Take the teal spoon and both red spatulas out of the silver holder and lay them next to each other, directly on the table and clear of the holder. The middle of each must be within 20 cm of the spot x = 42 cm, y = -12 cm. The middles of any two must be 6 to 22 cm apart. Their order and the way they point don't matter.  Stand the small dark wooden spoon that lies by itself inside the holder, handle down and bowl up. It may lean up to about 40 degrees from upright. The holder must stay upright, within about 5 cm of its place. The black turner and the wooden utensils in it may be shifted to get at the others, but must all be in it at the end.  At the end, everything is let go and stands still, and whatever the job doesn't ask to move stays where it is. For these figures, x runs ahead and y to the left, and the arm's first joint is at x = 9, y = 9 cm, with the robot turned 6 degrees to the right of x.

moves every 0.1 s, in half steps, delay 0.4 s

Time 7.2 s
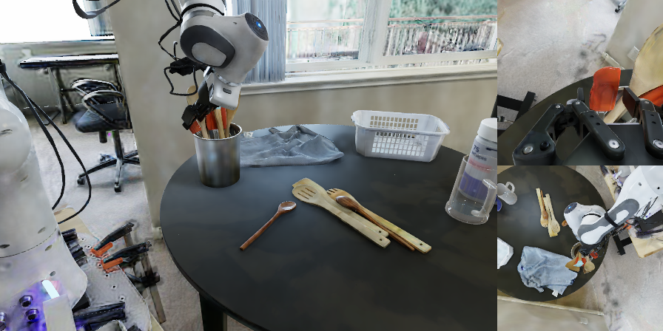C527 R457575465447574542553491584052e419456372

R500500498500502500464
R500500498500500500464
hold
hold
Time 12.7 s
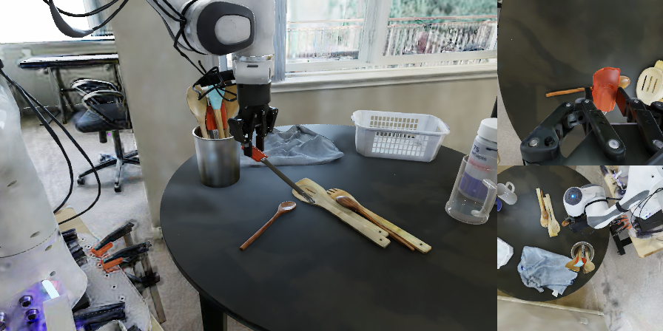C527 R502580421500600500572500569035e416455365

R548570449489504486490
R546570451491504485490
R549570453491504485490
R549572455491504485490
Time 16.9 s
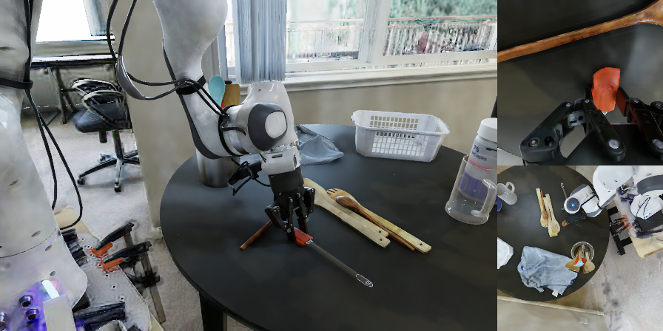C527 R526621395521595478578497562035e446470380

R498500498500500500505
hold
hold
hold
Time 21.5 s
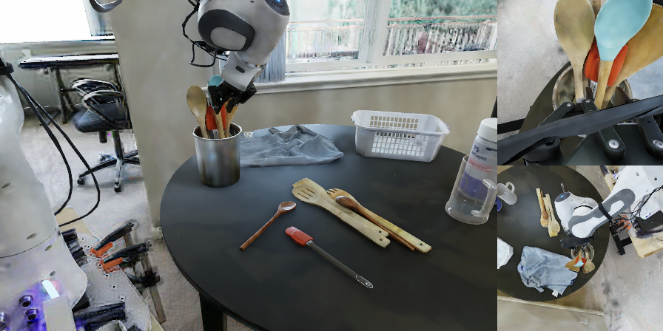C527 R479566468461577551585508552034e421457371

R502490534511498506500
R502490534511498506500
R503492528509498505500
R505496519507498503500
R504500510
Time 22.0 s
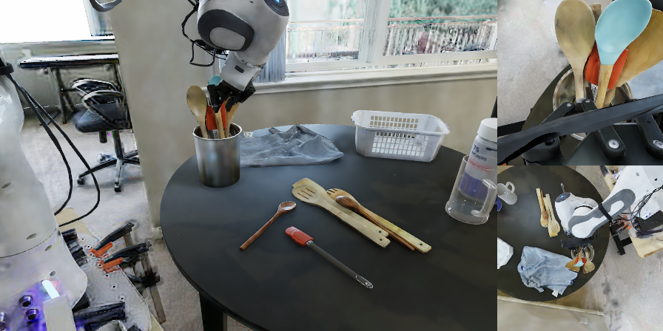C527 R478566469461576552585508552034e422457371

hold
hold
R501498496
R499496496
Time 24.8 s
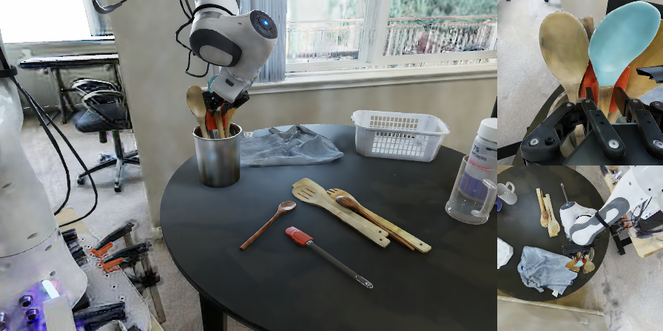C527 R474571479462571559589509545034e424458375

R503510504
R504506501
R504500499
R504498499
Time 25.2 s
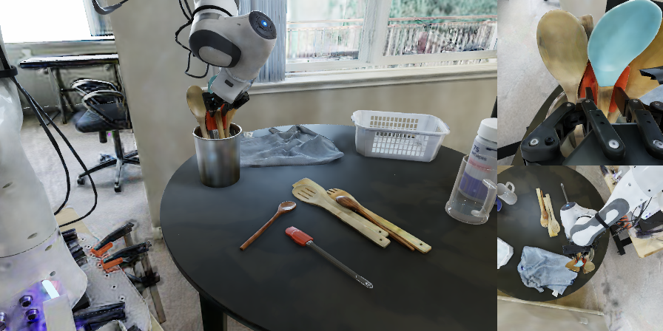C527 R474573479463572559589509545034e425459375

hold
hold
hold
hold
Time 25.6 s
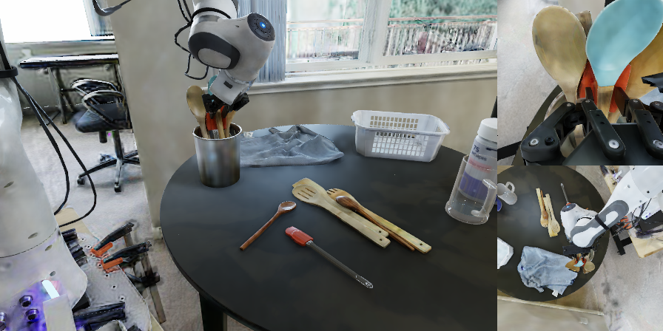C527 R474574480464572559590510544034e425459376

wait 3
R500500498500500500466
R500500498500500500466
R500500498500500500468
R500500498500500500477
R500500498500500500480
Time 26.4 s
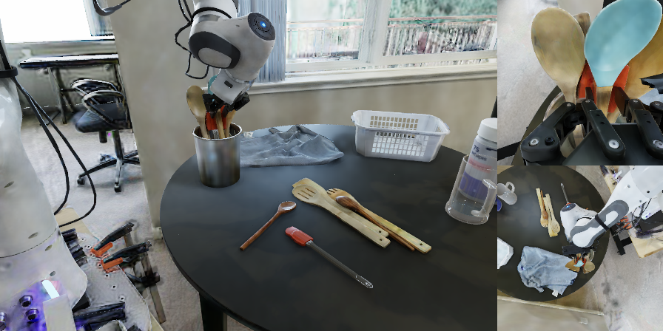C527 R474573480464572559590509543033e425459376

R500500498500500500480
R500500498500500500480
hold
hold
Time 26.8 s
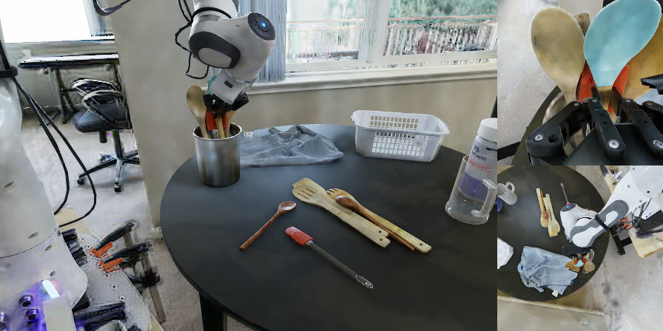C527 R474573480464572559590509543020e425459376

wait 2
R498460502
R497418505
R495378509
R491352508
R489344504
R486346500
R486354500
R488358502
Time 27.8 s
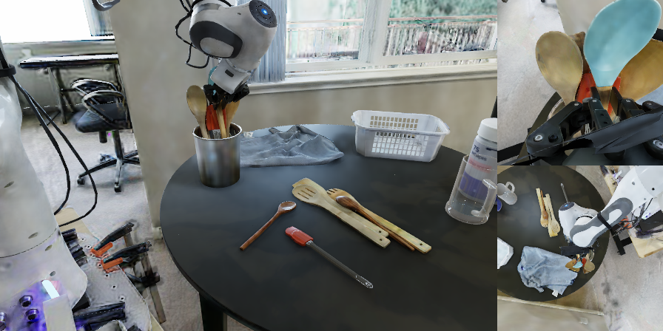C527 R475565482464572559590510543020e422458374

R490402500
R493444497
R493480495
R495498495
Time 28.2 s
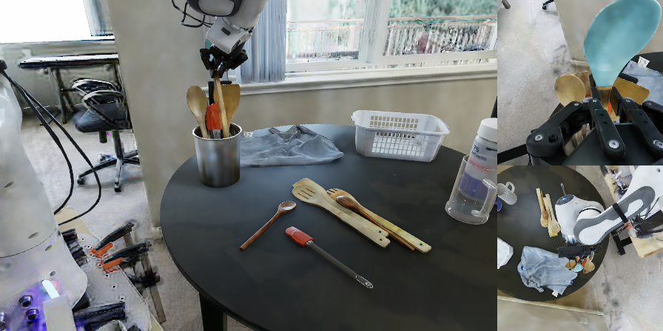C527 R474542484464572560590509543020e414455369

R495500495
R495500495
R497500496
hold
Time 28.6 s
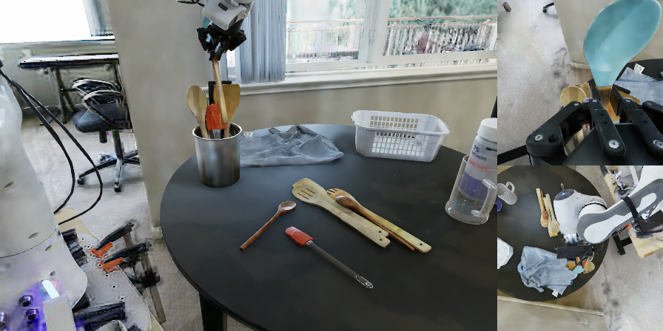C527 R474532484465572560590508543020e411454367

hold
hold
hold
hold
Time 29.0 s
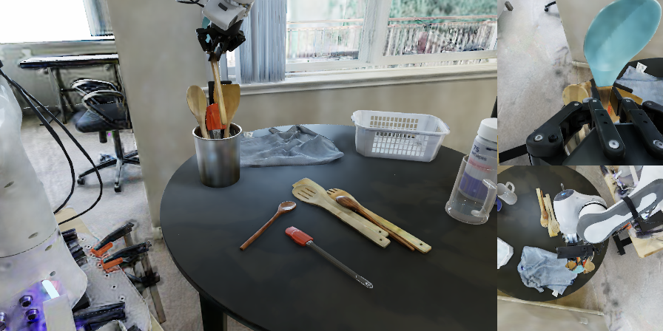C527 R473533483464572559590509543020e411454367

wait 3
R512516476495498495490
R522532453490496488490
R531544434487494484490
R522540441490494488490
R521544435489492486490
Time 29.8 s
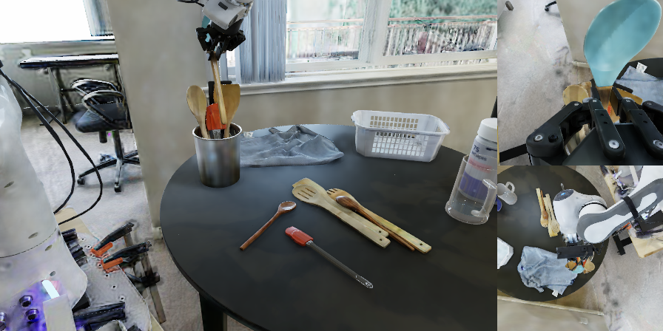C527 R473532483464573558590509543020e411454367

R522548429489490484490
R525554421488490480490
R517542436491492483490
R519542434491492481490
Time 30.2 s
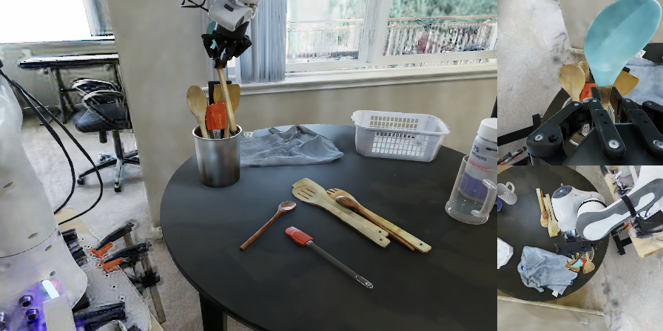C527 R478537476467579553589507544020e411454366

R522544429490492479490
R527550420490490475490
R519540434492492479490
R518542432492492479490
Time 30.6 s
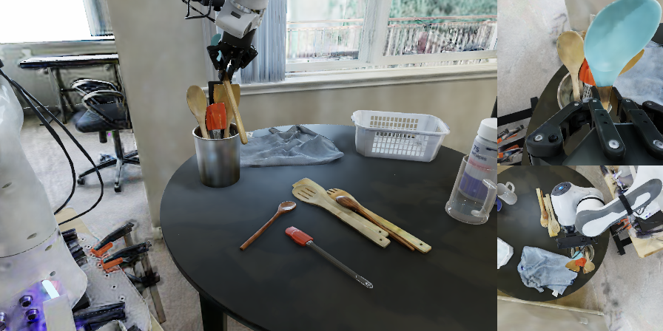C527 R483544467470584545588506547020e412454366

R520544429490490477490
R525550421490490475490
R519540436493492481490
R519540434493492481490
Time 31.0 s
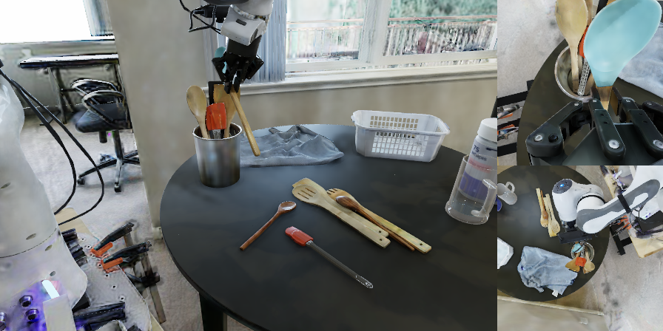C527 R487550457475589538587503550020e411454365

R522542429490490479490
R525548421490488477490
R517538434493490481490
R516540432493490481490
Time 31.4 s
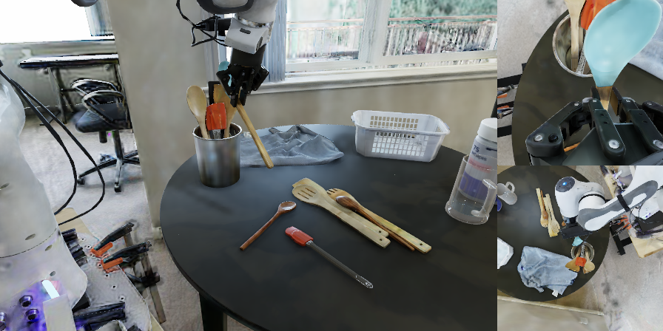C527 R492557448480593532585500553020e411454364

R520540429492490479490
R525546421490488477490
R517538434493490481490
R516538432493490483490
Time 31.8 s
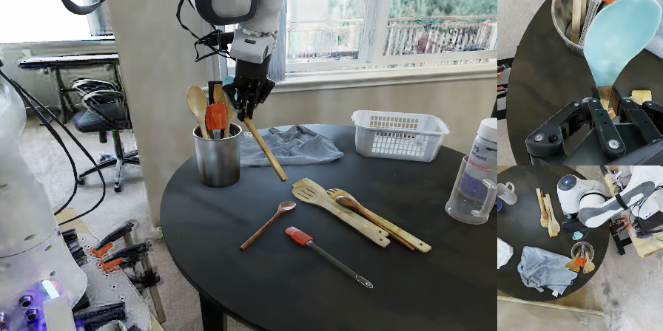C527 R496563438486596525583498555020e411454364

R518540430491490481490
R523546423490488479490
R517540438493488483490
R517542436493488485490
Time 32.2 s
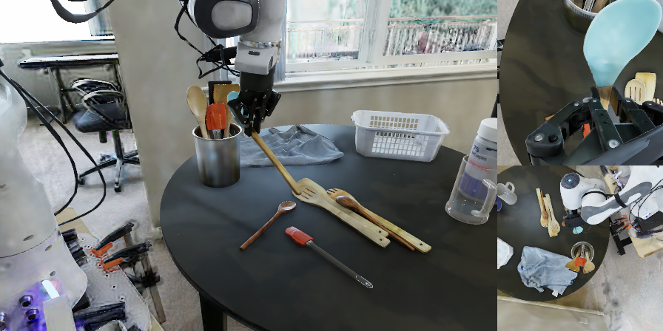C527 R501569429492598519582495558020e411454363

R521546433491488483490
R527552424491488483490
R520546440494490487490
R522548439494490487490
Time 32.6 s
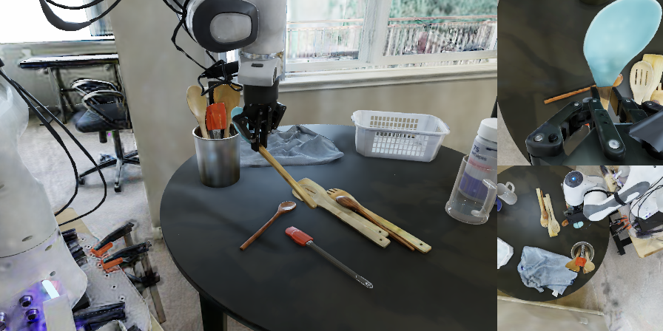C527 R504575419498599514580493560020e412454363

R525550437491488485490
R528554428491488483490
R521546444494488487490
R520546442494488487490
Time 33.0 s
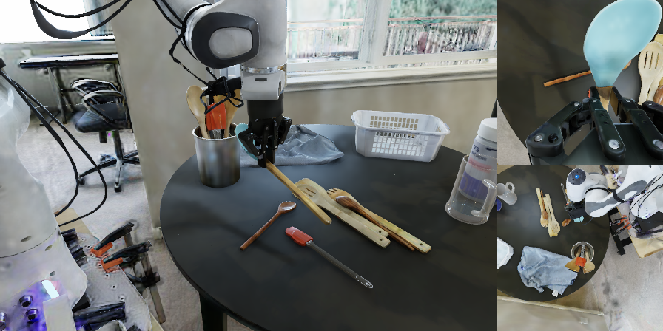C527 R509581409504600509578492562020e414454362

R522548439492488487490
R526552430491488485490
R519544444494490489490
R520546442494490489490
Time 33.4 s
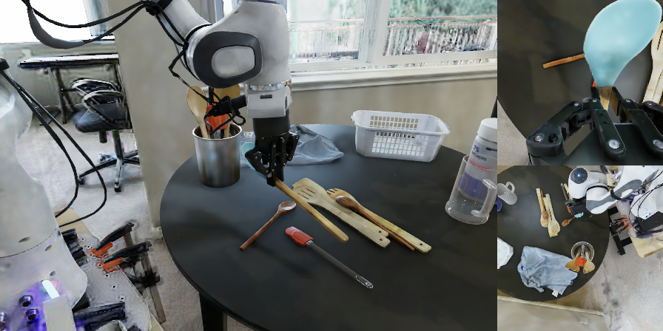C527 R513587400509600504576490564020e418455362

R522548441494490487490
R525552433491490485490
R517544448494492489490
R516548451496492489490
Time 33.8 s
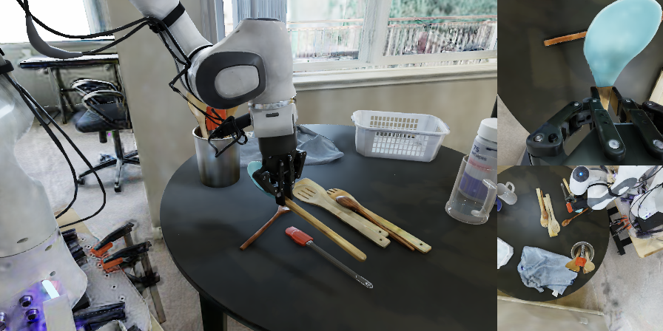C527 R517593390514599500574490567020e423456362

R520550450496492489490
R521552446494492487490
R517546456496494489490
R510550478499494492490
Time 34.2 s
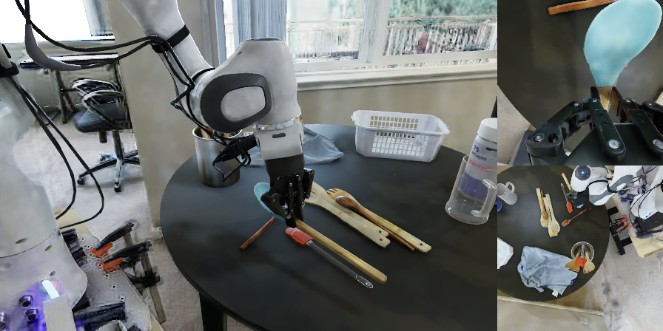C527 R522600380519598495571490570020e429458362

R506550501501494494490
R506548513501494494490
R505544517501494494490
R505538517501494496490
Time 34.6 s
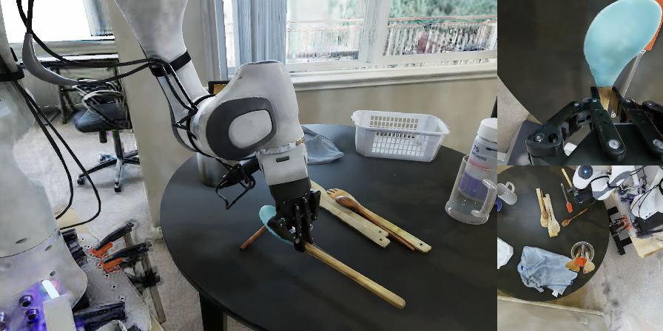C527 R525606369524597491569490572020e436460361

R505532515501494496490
R504526513501496496490
R504522513503496495490
R502522514503496495490
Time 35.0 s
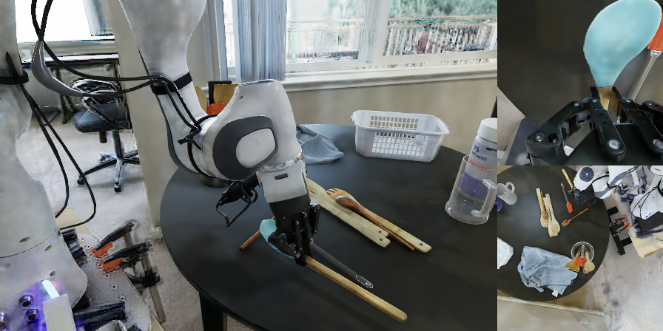C527 R525613368526596490568490573020e442463363

R502522514503494495490
R500516514504494497490
R499512516
R499506518
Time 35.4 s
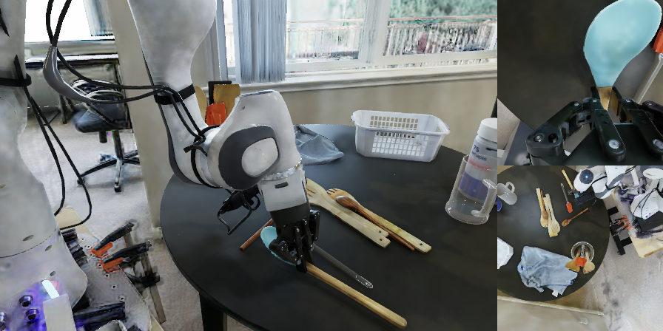C527 R526617368527596489568490573020e445466367

R499502518
R499500518504496497490
R497500519
R497502515
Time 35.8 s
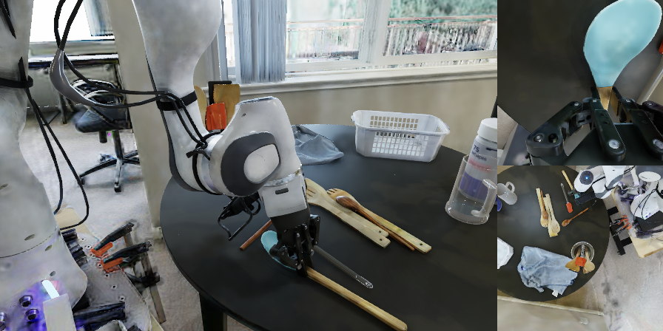C527 R526619367527596488567490573020e447467368

R495502509
R494502503
R496500499
R496500499
